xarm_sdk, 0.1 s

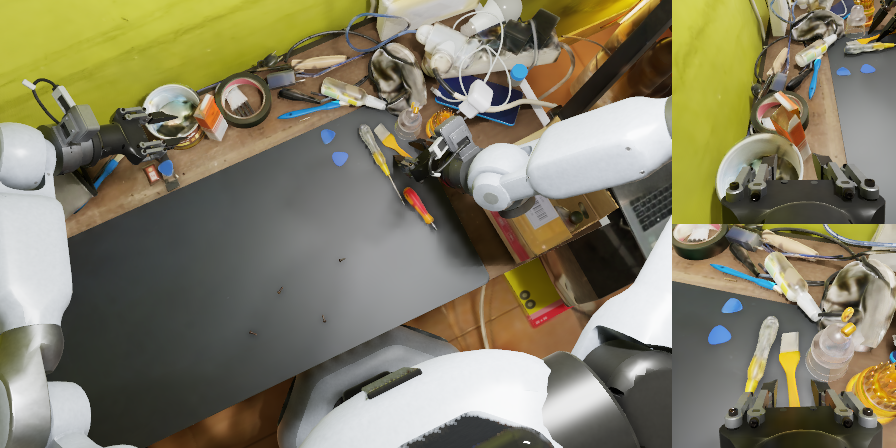R 446 -242 14, 56 15 -82, 26 -97 0, 38. L 636 117 95, 11 -70 -70, -99 -4 -12, 40. Camera 156 42 1123, 19 -9 -98, -44 -90 0
right.set_servo_cartesian([446.0, -241.8, 14.3, -179.7, -35.2, 14.8])
right.set_gripper_position(364)
left.set_servo_cartesian([635.6, 117.4, 95.5, -170.2, -44.7, -94.8])
left.set_gripper_position(381)

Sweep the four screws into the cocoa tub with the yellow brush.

right.set_servo_cartesian([445.0, -242.0, 13.6, -179.8, -35.3, 14.8])
right.set_gripper_position(283)
left.set_servo_cartesian([634.1, 113.0, 81.1, -170.2, -44.7, -94.9])
left.set_gripper_position(323)
